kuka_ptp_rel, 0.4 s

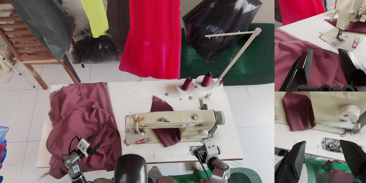R joints 45 -60 -76 -26 57 65 50, 152 -329 174, 62 20 -76, 22 -97 -7, 56. L joints 3 32 43 -30 -21 38 -70, 234 195 132, 67 -69 -26, -71 -70 2, 43. Camera 19 -19 1122, 44 -1 -90, -4 -100 -1

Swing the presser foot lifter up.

R: PTP_REL {A1 -0.14, A2 -0.96, A3 4.46, A4 2.93, A5 -2.12, A6 -1.63, A7 -1.02}
R: GRIP(55.4)
L: PTP_REL {A1 -5.56, A2 2.19, A3 -6.88, A4 4.91, A5 1.86, A6 -2.91, A7 -0.53}
L: GRIP(40.5)
